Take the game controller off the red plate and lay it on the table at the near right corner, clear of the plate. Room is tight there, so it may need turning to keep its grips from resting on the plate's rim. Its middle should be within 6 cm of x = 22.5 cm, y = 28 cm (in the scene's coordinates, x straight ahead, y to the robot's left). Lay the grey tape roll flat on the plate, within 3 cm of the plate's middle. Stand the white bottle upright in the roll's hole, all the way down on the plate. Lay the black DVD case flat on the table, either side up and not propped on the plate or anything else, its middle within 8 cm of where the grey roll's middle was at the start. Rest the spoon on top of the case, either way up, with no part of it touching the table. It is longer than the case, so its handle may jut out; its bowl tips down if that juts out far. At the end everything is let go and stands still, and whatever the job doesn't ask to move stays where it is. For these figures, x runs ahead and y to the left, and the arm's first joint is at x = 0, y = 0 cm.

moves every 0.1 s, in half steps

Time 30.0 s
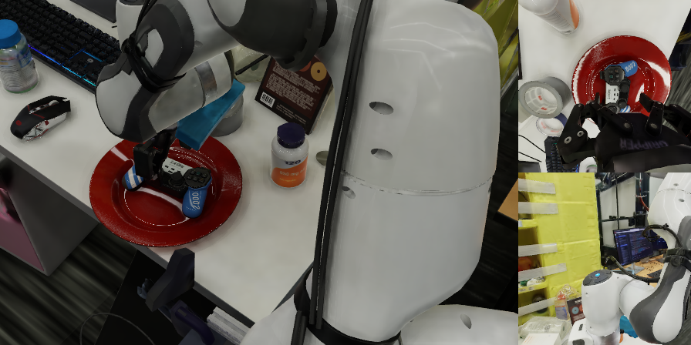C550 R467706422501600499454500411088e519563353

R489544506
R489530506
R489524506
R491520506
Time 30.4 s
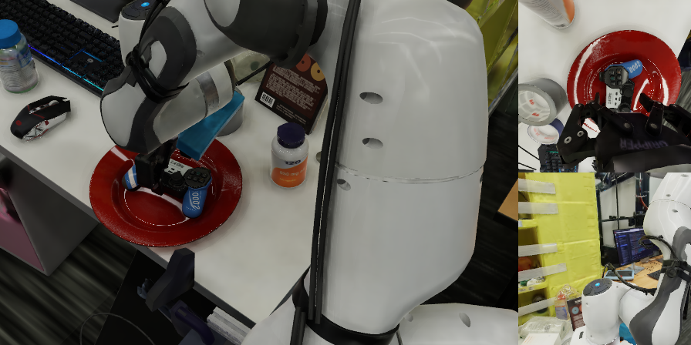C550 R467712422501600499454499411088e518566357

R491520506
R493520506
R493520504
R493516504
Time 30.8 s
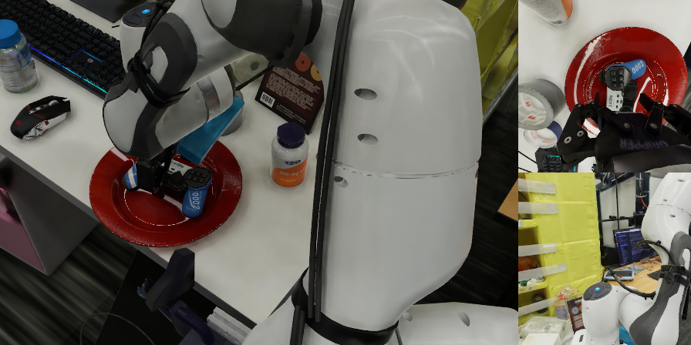C550 R467714423501600499454499411088e518568358

R491510504
R491504504
R493500504
R493500504
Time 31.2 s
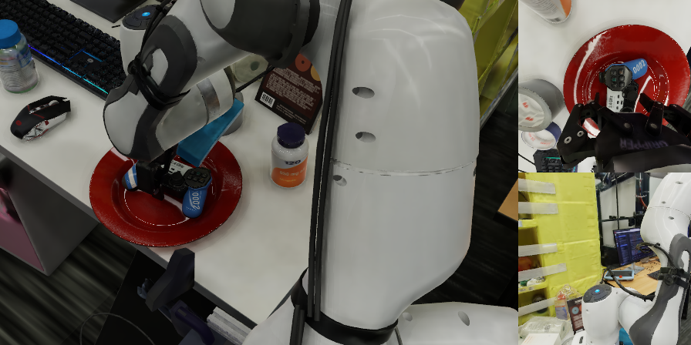C550 R467715423501600499454499411088e518568359

R495500503
R494500501
hold
hold
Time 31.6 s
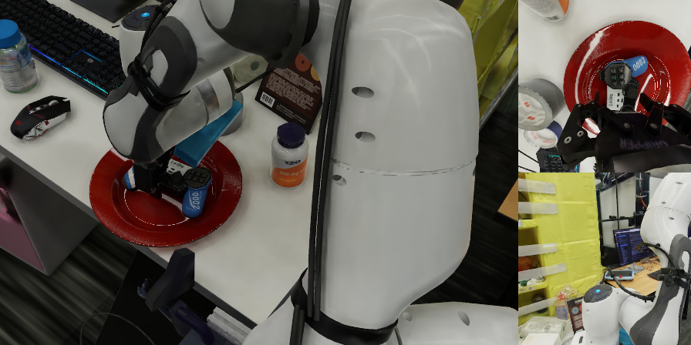C550 R466715423500600500452500412088e517569359

hold
hold
hold
R502500498500498500460
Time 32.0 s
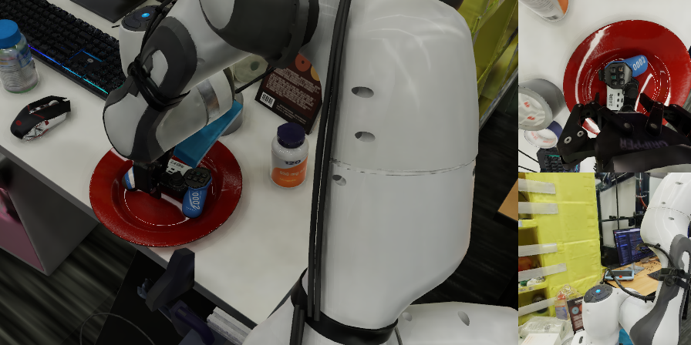C550 R466715423500600500452500412087e517569359

R502500498500498500460
R502500498500500500460
R502500498500500500460
R502500498500500500460
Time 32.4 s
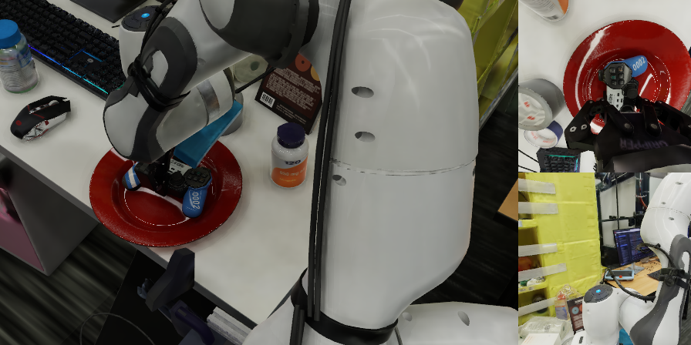C550 R466715423500600500452500412058e517569359

R502500498500500500460
R502500498500500500460
R502500498500500500460
R502488498
R502474498
R502458498
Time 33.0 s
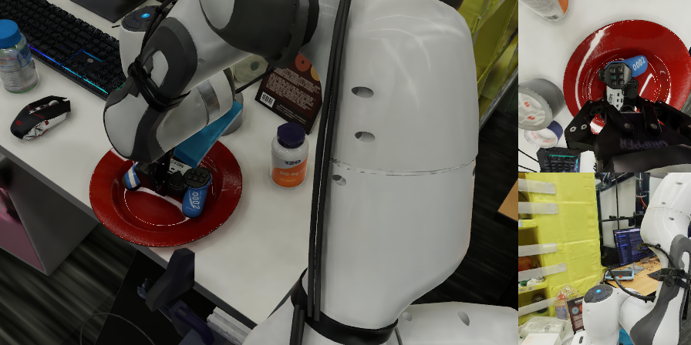C550 R466715423500600500452500412058e517568359

R502440498
R501426496
R505416493
R506418491
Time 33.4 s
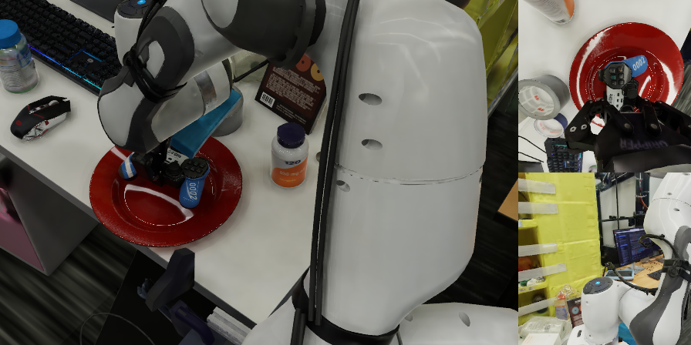C550 R465708424500600502451502413058e518565356

R508424490
R508444488
R508462488
R505474487494498499490
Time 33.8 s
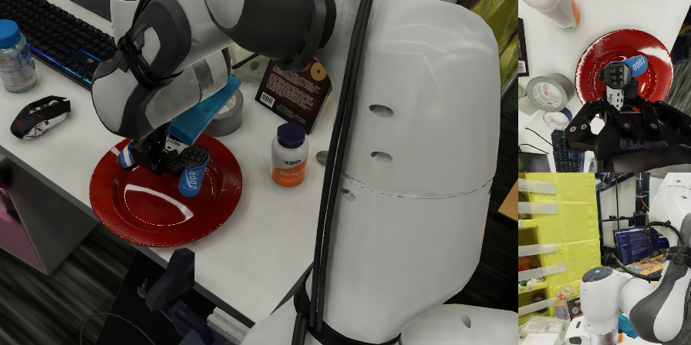C550 R465703424500600502451502413058e519562352

R506480489494498501490
R503482493
R504486497
R502492498
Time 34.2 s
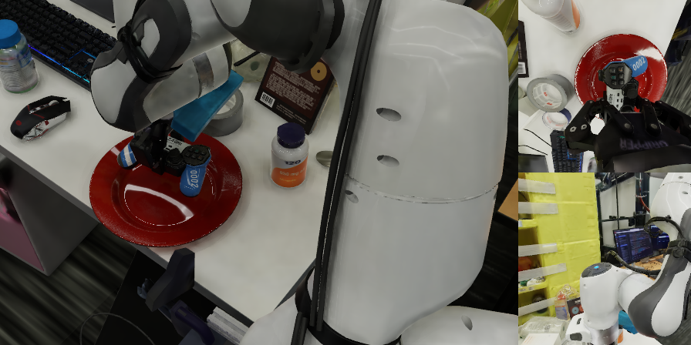C550 R466700423500600500452500412058e520561351

hold
hold
hold
hold
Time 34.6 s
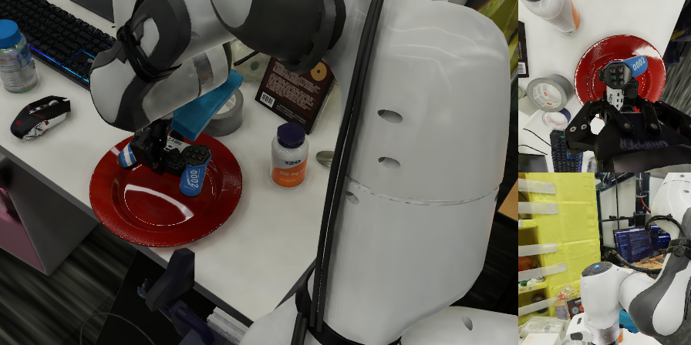C550 R466700423500600500452500412058e520560350

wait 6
R504502497500506500490
R509502492500512500490
R523502481500528500490
R535502471502540498490
R545500462502550500490
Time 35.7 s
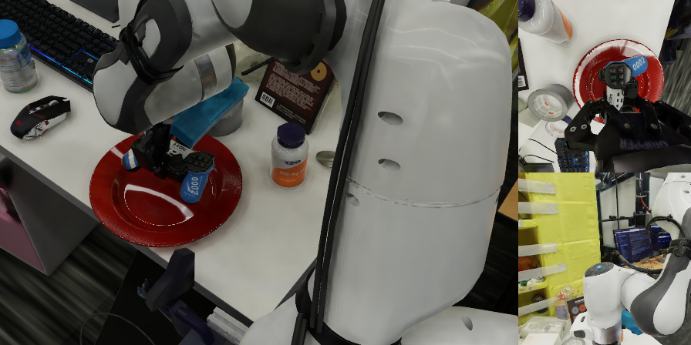C550 R469701420500600498442498419058e520560349

R549496458504554499490
R550494455506556499490
R552494455506556499490
R550494455506556499490
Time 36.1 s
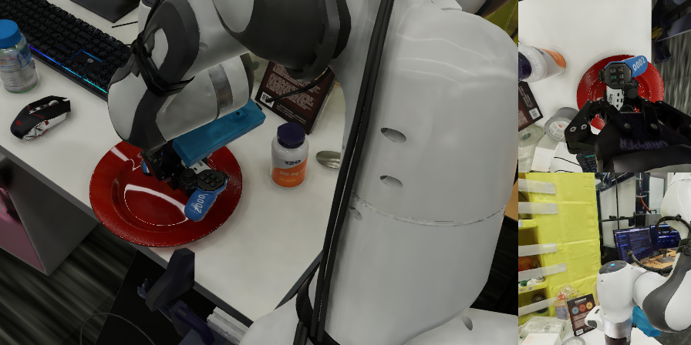C550 R475702414500600498422498437058e521556344

R550494453506556499490
R548494454504556499490
R548494454504556499490
R546492456506556499490
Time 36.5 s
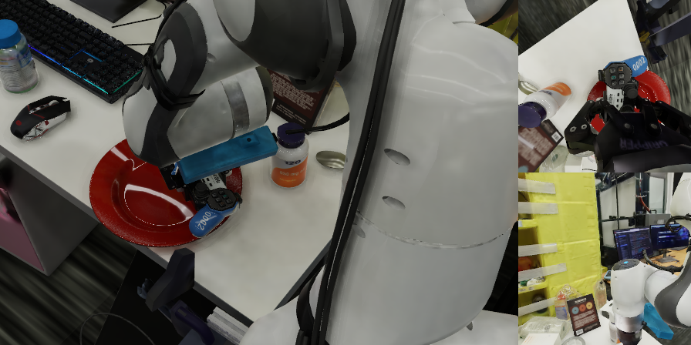C550 R482702407499600498408499461058e522553339

R546492456506556499490
R546492456506556499490
R546492456506556499490
R546494456506556499490
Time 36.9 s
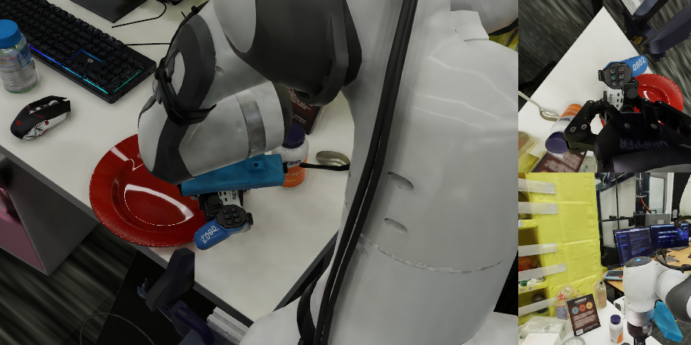C550 R489702401499600498401499488058e522551334

R546494456504556499490
R544494456504556499490
R542494457504556499490
R541498461505556497490
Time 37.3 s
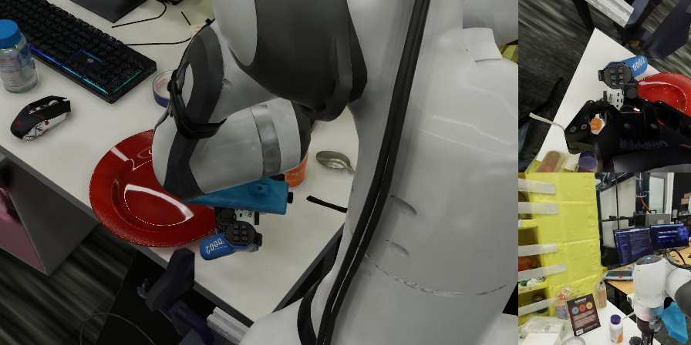C550 R496703394499600498401500516058e523549329

R540502463505556497490
R536512466506556499490
R533520469504554499490
R526532476504538499490
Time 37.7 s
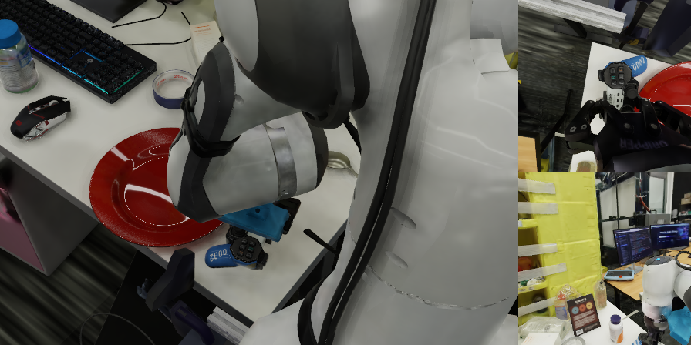C550 R502705389500600498409501542058e523548327

R517538484504522499490
R509540492504510499490
R501542496
R497540496
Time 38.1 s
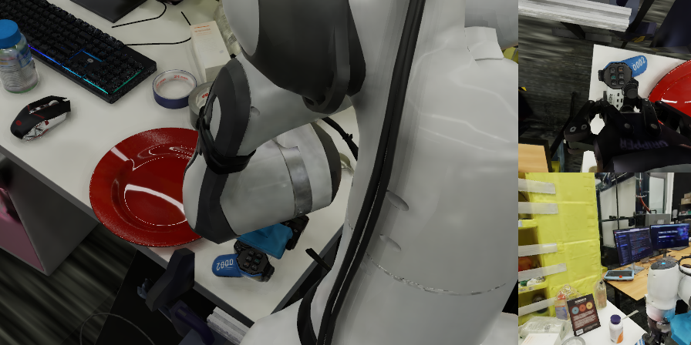C550 R505709387500600499412501547058e524549331

R496536499
R494528499
R492526502
R493526504
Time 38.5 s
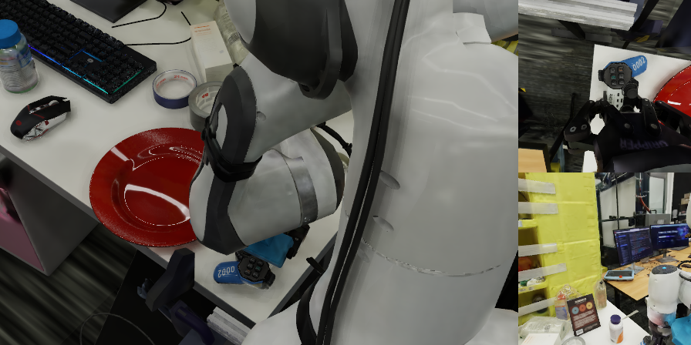C550 R505713386500600499412501548058e524551335

R493526506
R491524506
R491518508
R492514510
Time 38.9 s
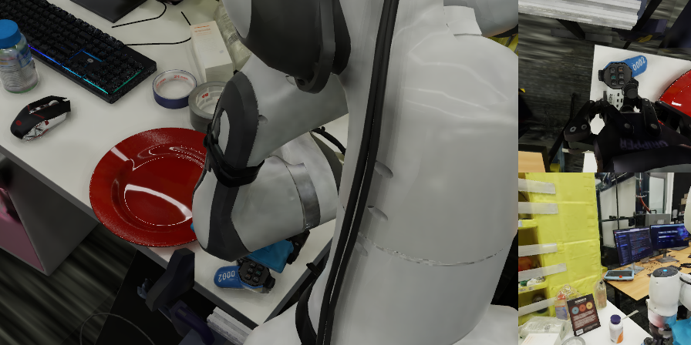C550 R505715385500600499412501548058e523552337

R492510512
R492508512
R490508510
R491508508
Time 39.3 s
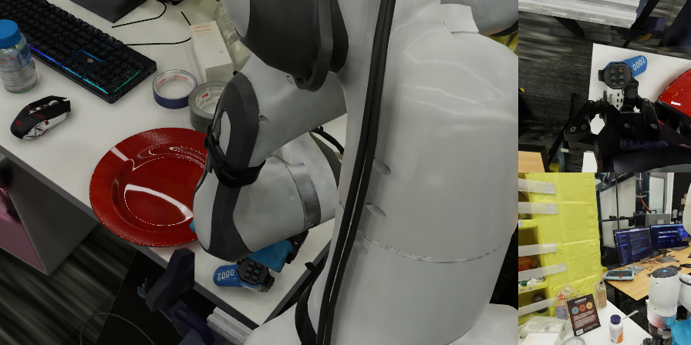C550 R505715386500600500412500548058e523552338

R495508505
R496506503
R500502502
hold
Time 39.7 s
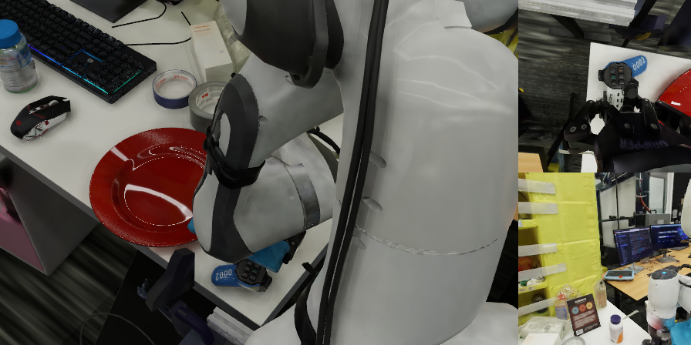C550 R504716387500600500412500548058e523553339

hold
hold
R500500500500500500530
R500500500500500500530
R500500500500500500530
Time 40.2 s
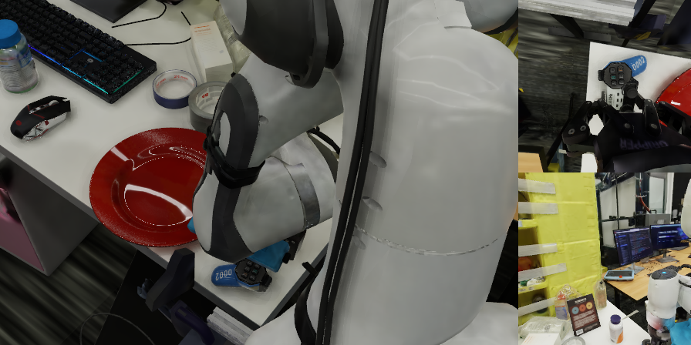C550 R504716387500600500412500548070e523553339

R502500498500500500523
R501480496500500500514
R501462496500500500505
R500418502
